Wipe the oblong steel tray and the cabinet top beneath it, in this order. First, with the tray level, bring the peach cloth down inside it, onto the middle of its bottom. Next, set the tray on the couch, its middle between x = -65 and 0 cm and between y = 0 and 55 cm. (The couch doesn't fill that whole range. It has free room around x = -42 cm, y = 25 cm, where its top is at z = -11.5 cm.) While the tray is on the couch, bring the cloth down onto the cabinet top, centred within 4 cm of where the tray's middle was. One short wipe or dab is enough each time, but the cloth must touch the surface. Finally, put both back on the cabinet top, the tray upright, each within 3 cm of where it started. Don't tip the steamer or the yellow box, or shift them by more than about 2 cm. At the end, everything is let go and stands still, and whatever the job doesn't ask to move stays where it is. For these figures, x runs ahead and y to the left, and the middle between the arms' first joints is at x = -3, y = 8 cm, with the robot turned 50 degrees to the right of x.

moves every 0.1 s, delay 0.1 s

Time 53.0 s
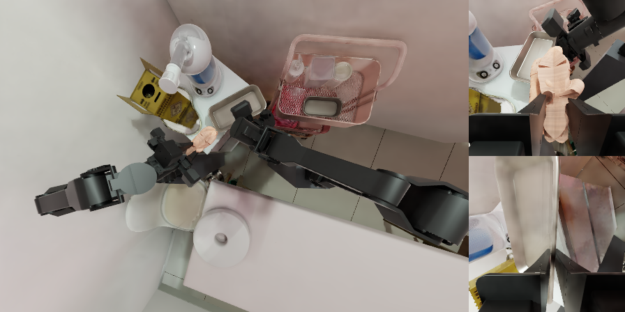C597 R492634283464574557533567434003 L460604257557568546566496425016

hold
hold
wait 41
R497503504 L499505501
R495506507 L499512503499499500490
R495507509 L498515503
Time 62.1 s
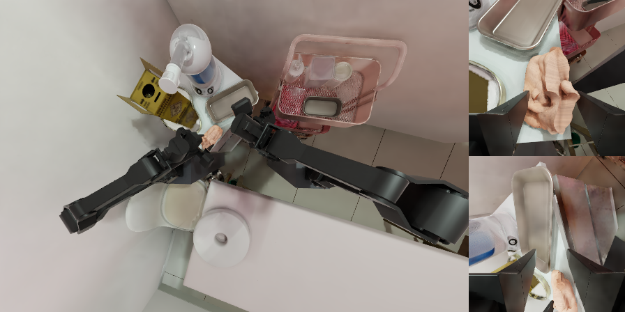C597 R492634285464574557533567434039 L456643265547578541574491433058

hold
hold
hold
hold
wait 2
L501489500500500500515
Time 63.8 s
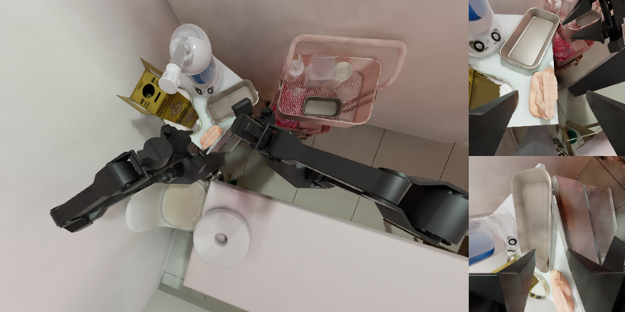C597 R492634284464574557533567434039 L456621263547578542573492433086

hold
hold
hold
hold
hold
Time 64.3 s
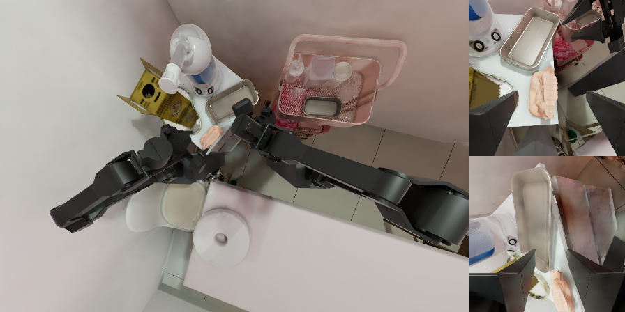C597 R492634284464574557533567434039 L456622263547578542573492433086

hold
hold
hold
hold
hold
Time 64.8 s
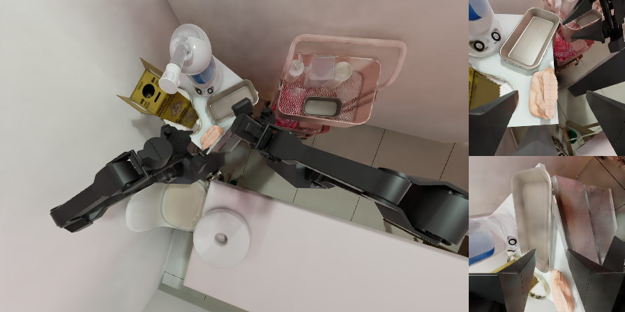C597 R492634284464574557533567434039 L456622263547578542574492433086

done
